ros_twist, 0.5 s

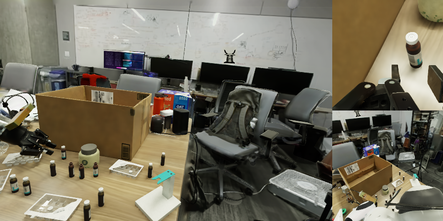R 558 282 53, 52 -61 -60, -85 -47 -25, 32. Camera 27 -302 449, 95 17 -27, 20 -97 9

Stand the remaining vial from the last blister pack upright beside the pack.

twist: {linear: {x: -0.011, y: 0.034, z: 0.002}, angular: {x: 0.59, y: -0.18, z: -0.33}}
gripper: {position: 0.022}
